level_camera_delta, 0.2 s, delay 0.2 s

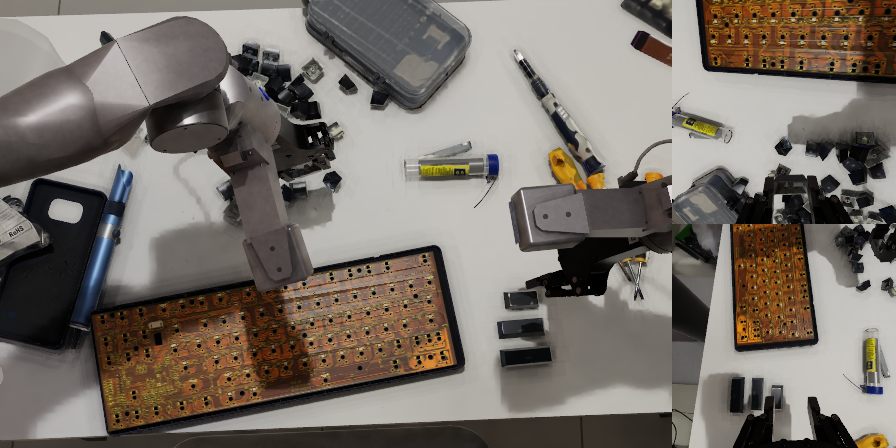R 187 975 227, -51 86 -5, -10 -1 99, 31. L -31 1010 333, 30 95 6, -93 30 -22, 31. Camera 1084, 0 97 26, 100 0 0

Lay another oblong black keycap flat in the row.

R479478512497502552501 L531457467511502450494
